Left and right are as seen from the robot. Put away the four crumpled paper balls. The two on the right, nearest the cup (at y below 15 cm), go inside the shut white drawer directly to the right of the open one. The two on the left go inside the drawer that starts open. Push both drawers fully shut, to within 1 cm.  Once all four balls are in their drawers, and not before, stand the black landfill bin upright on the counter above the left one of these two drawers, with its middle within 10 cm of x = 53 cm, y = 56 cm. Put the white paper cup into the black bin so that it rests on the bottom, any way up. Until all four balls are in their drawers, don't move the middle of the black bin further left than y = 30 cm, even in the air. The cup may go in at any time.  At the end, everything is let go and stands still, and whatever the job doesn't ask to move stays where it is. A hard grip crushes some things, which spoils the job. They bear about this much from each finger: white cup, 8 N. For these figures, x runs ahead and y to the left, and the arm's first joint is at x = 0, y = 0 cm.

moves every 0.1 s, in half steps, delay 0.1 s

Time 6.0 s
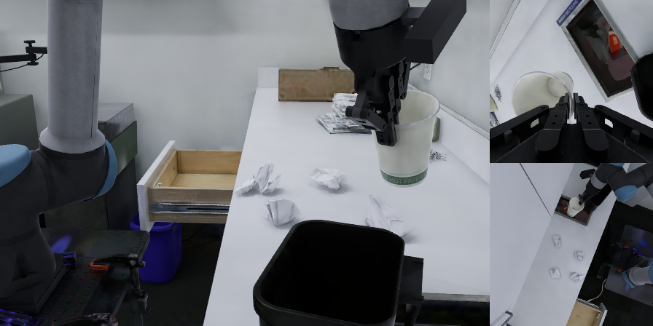C518 R541535392528588539449548429006

R436474379491476504500
R435494377491478504500
R435502377491478504500
R438510385491478506500
R440510390491480506500
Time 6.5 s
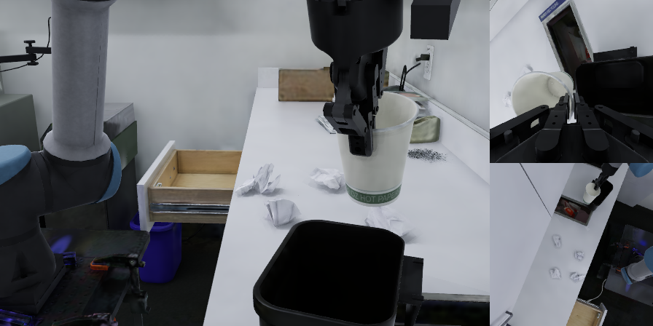C518 R526533363517592537463540416006

R455508415494486502500
R465504434496490502500
R483502468498494501500
R491500484
hold
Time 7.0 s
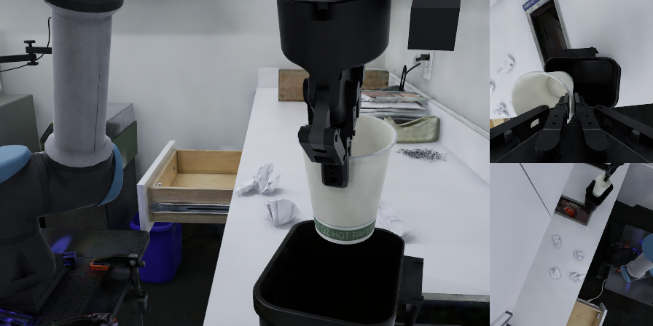C518 R520534353513593535468538413006

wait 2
R499518498
R500536500496500502500
R502568504493498503500
R503582507491496504500
R503592512490496502500
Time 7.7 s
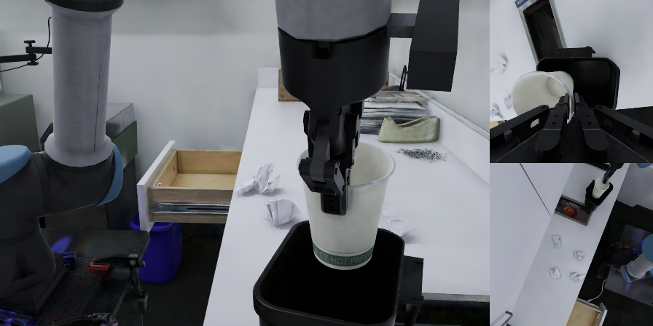C518 R521545353511594532468534412006

R504588516488498503500
R506586519488500503500
R507584523489500505500
R506570519489500505500
R504558516490500502500
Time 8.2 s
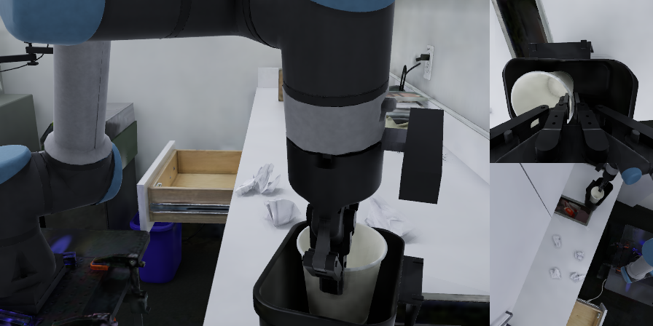C518 R522566356508597525468526409006

R502544510492500501500
R501542508492500501500
R501538508493500503500
R502538506493500503500
R502524506496500502511
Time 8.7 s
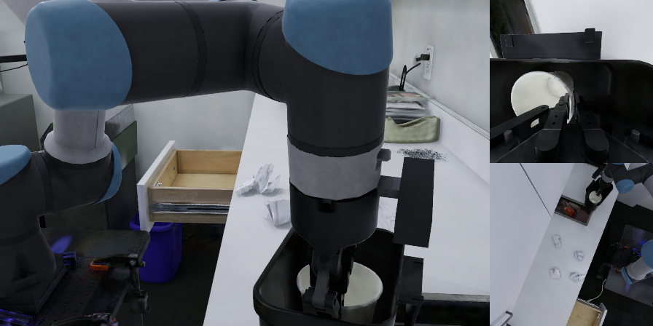C518 R522576357507598519467520408006

R502512504498500501511
R500504504500500500511
R500502504
R500502504
hold
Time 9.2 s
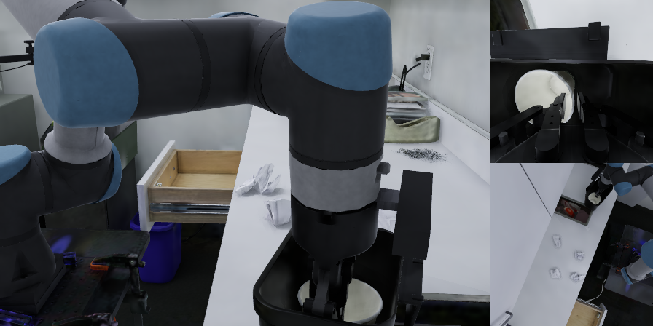C518 R522577358506598518467519407018

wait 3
R498474496
R496452491
R497414486
R497392486
R497364499496498500500
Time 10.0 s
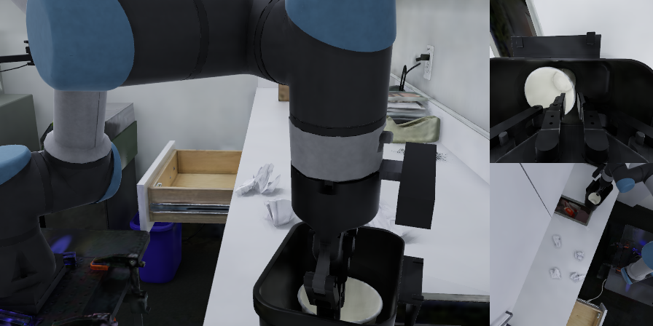C518 R522565357506598518467519407018

R496354512
R499390567494498500500
R500432612494498502500
R503478650494498502500
R503492650494498500500
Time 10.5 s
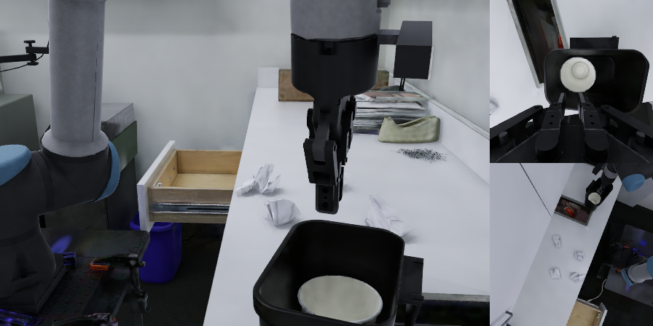C518 R522545377504599514469515406018

R502508653
R500512653494498500500
R495522653496498502509
R493528652494498502509
R489536647496498502518
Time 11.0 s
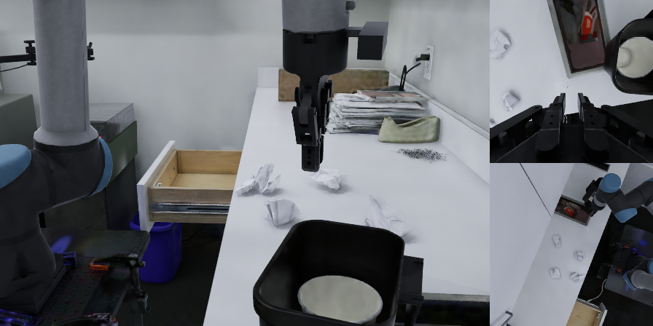C518 R521549409504599511470512405027

R486540646494498502510
R483544645496498502520
R482546648496500502511
R483546645496500500520
R483546645496498500510
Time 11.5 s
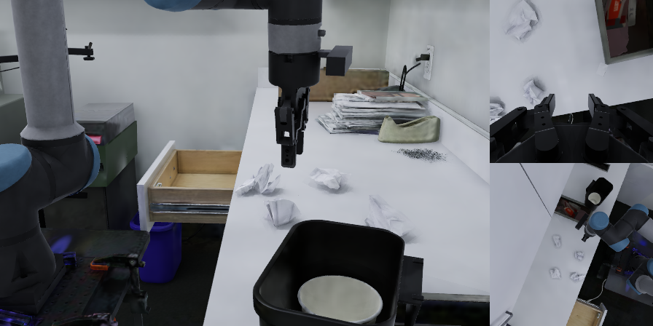C518 R518559443502600508471508405048

R483544645494498500520
R484544647496498502511
R482546648494498502520
R483548645496498502511
R482544648494498502516
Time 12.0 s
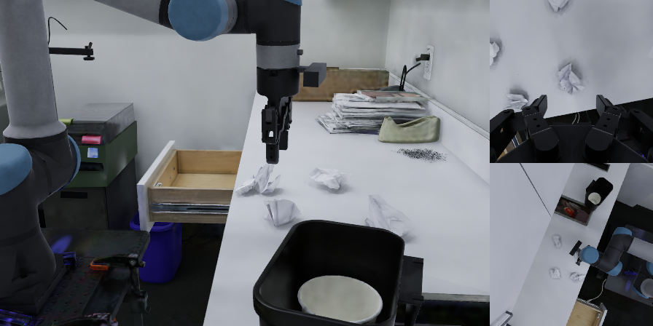C518 R514569476502600503472504404078

R482542648496498502507
R483534645497498503506
R486528640496500502500
R491518610
R493514583496500502500
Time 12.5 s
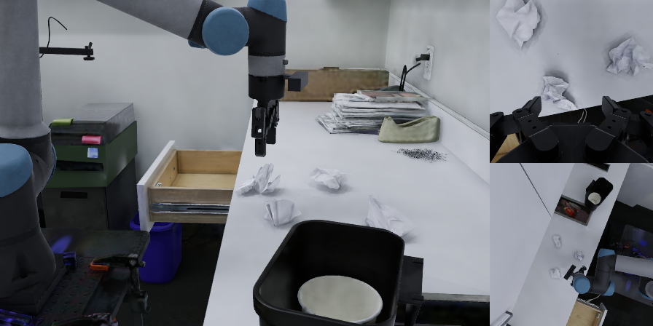C518 R510576508501600500473501404085

R499506539
R500502517
hold
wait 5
R501516497500490500500
R501532497500480500500
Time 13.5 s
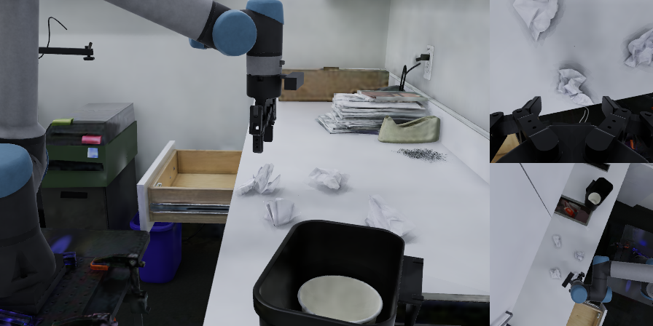C518 R510577513500600500474500403085

R500560496500472500500
R500576496500472500500
R500582496500482500500
R499574498500492500500
R497560499
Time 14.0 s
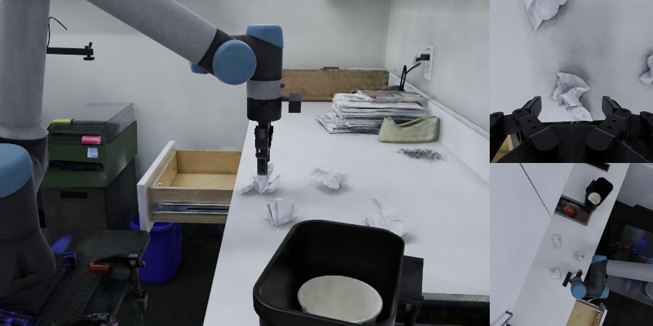C518 R510592512501600500491500400085

R497550499
R497528499501500502460
R497514499501500502460
R497504499500500500460
R498504501500500500460
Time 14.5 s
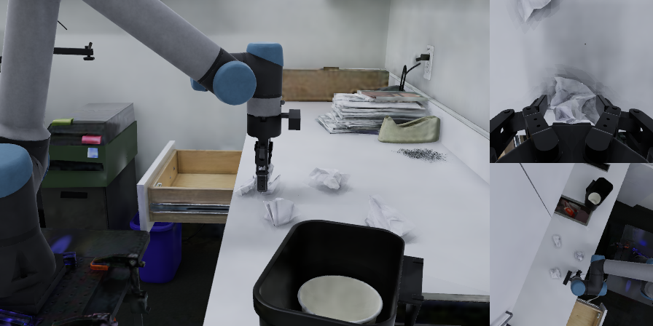C518 R510597512500600500491500400060

R498504501500500500460
R498502501501500502460
R497502499500500500460
hold
hold
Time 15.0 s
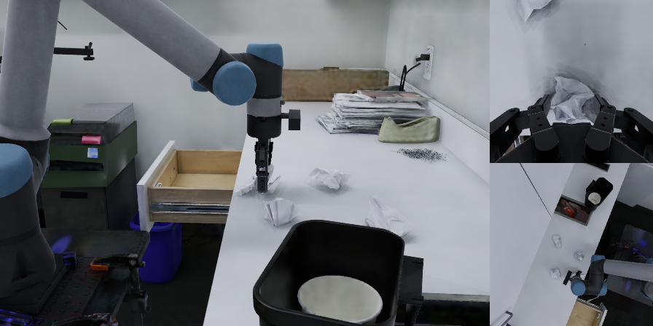C518 R510598512501600500491500400060

hold
hold
R498480501
R497458503
R493432535
R489420567
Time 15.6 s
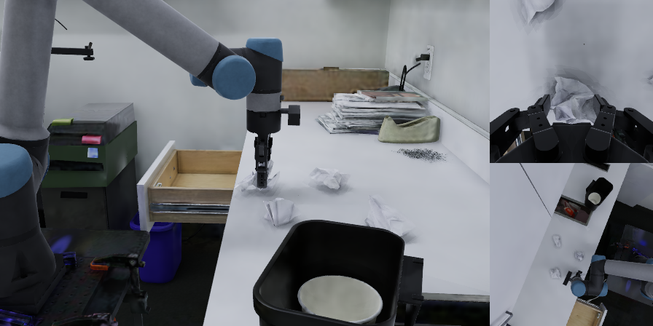C518 R509590515500600500491500400060

R481440612
R476468631
R472490648
R472492648
R469494647
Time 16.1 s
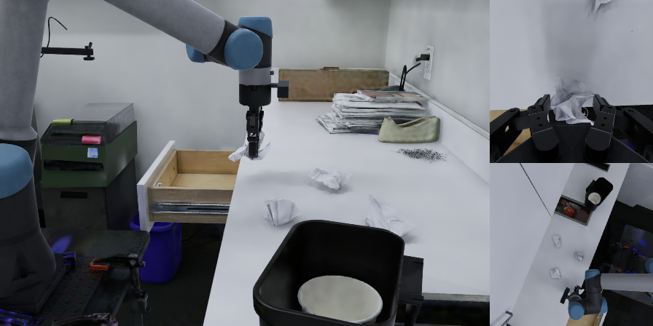C518 R504585542500600500491500400060

R466494645
R462498645
R457498645
R450502641
R446502638
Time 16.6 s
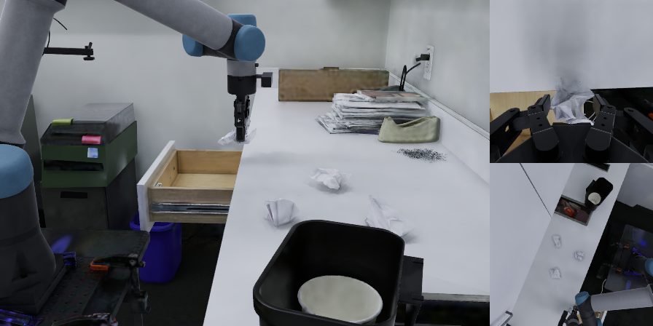C518 R495584575500600500491500400060

R441506636
R437506636
R433508633
R433508633
R434518630
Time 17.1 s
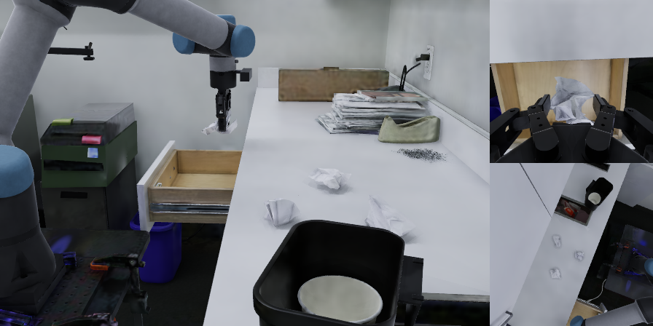C518 R481586605500600500491500400060

R432526631
R445566609
R456596587
R476630547
R486638525
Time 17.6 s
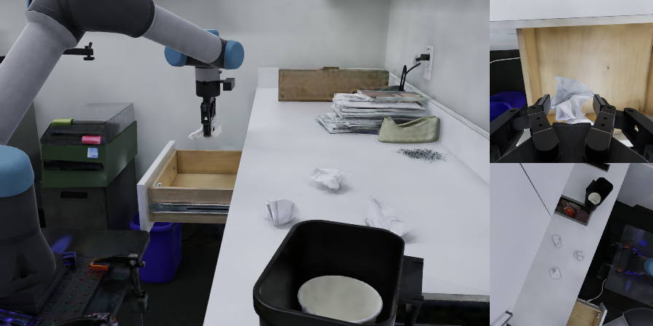C518 R469602628500600500491500400060

R498638505
R497628503
R498600501
R498580501
R498560501
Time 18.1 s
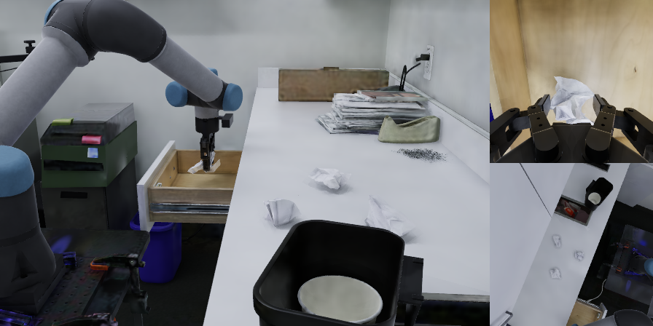C518 R469628629501600500491500400060

R498556501
R497534499498500501525
R497518499498500501525
R498504501500500500525
R499502503500500500519
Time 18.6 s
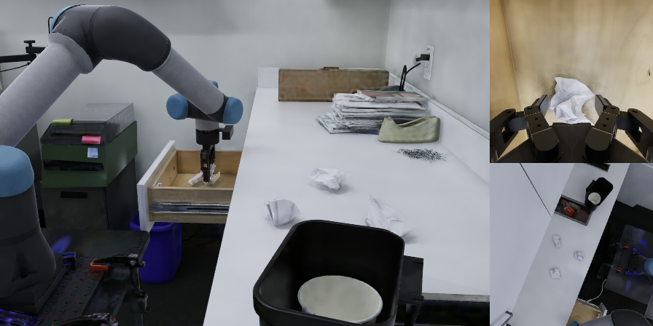C518 R469635629500600500491500400078

R498500501500500500507
hold
hold
hold
hold
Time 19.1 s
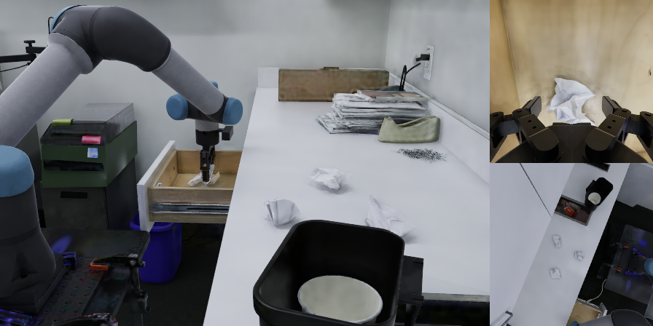C518 R469636629500600499491499400085

R501476502
R501454502
R501408502502504499500
R501376502502506499500
R501348502502512499500
R501342502500516500500
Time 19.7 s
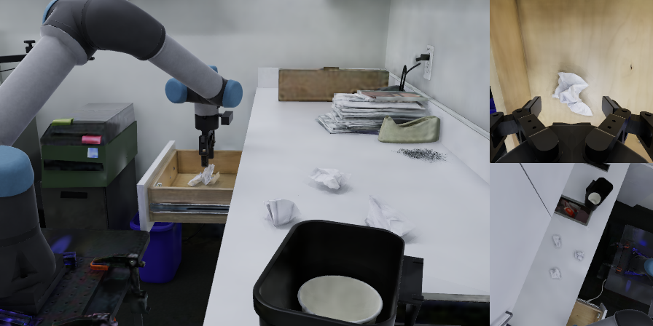C518 R469617628500600499487499401085

R504338498502522499500
R507336495502522499500
R524346473502524499500
R539356452502526499500
R564392418502528499500
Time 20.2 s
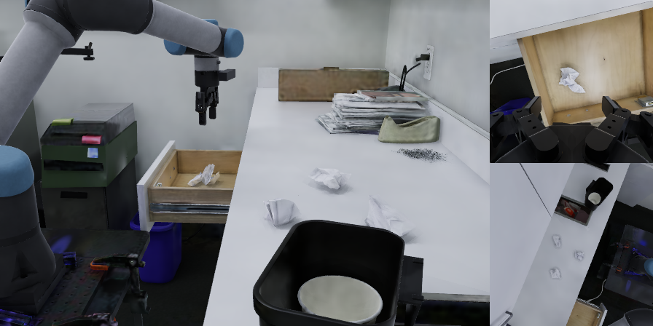C518 R472584624500600499470499405085

R577420397502526499500
R589460380500524500500
R592478376502522499500
R591490374502522499500
R591492374502522499500
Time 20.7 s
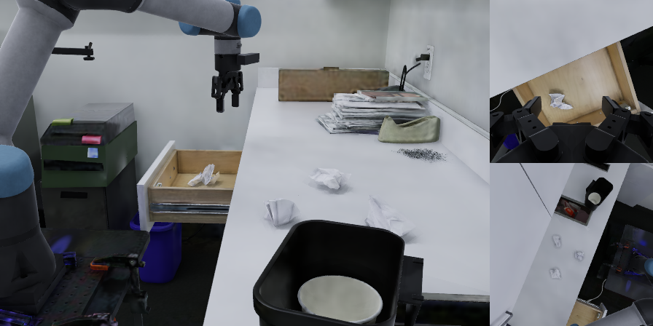C518 R491575599500600500452500412085

R591492374500522500500
R592494376500520500500
R591492374500520500500
R591494374502520499500
R591492374502520499500
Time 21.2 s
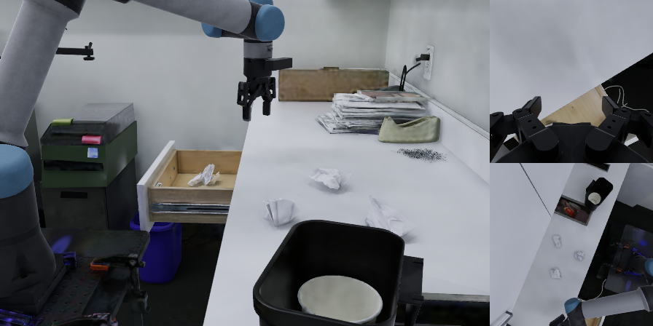C518 R511574571499600500439499421085

R591494374502520499500
R590494375499520498500
R589496373499522498500
R589498373500522500500
R591500372502522499500
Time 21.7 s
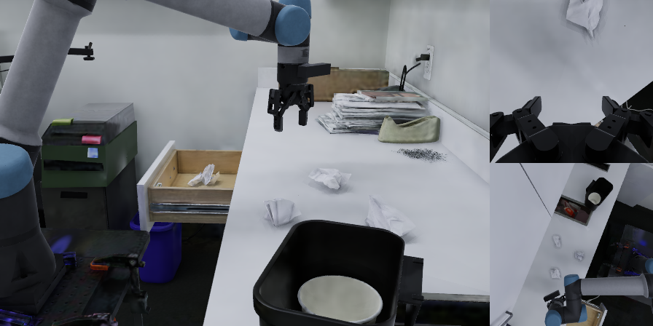C518 R532575543500600500426499432085

R587506380502520499500
R583510384500518500500
R565512411500514500500
R548510433500510500500
R525506466
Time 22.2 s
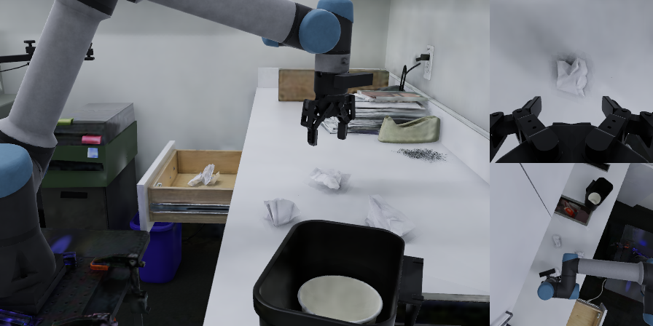C518 R548576520500600500418500442085

R513502484
R503500497
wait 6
R499518498
R499534498
R498564496
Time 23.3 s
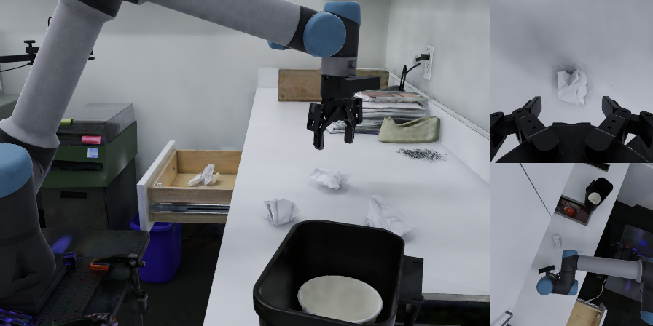C518 R550579518500600500418500443085

R499578498
R499580498
R499568498
R497552499
R497544499
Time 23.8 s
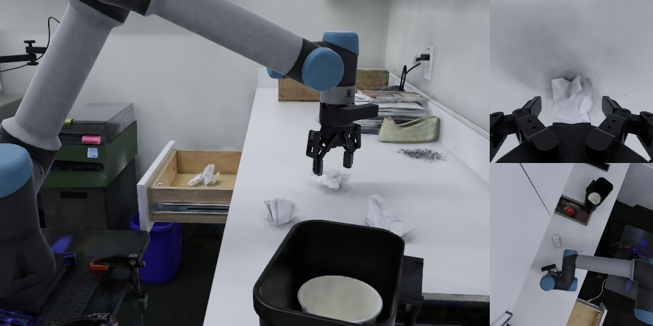C518 R550595518500600500418500443085

R498526501500500500460
R498514501500500500460
R498504501500500500460
R496504500498500501460
R496504500498500501460
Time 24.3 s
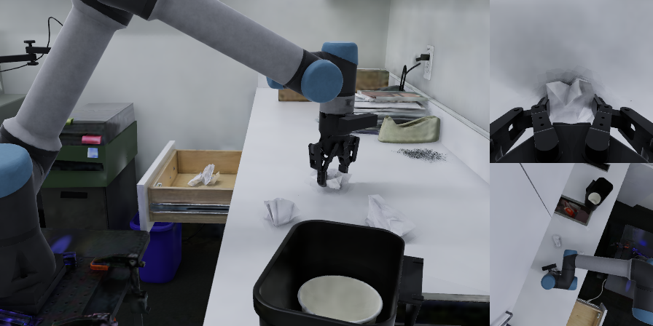C518 R550597518500600500418500443049

R498504501500500500460
R498504501500500500460
R498502501500500500460
hold
hold
